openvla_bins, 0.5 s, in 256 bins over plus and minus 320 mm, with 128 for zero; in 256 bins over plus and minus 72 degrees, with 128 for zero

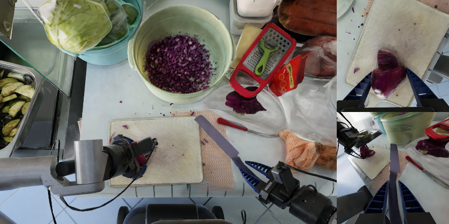R 243 176 803, -65 -38 65, 72 -59 37, 28. L -104 145 862, 30 6 95, 47 86 -21, 84. Camera 895, 0 -24 -97

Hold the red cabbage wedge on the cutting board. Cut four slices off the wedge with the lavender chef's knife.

123 130 128 124 120 131 1 128 128 128 128 128 128 149
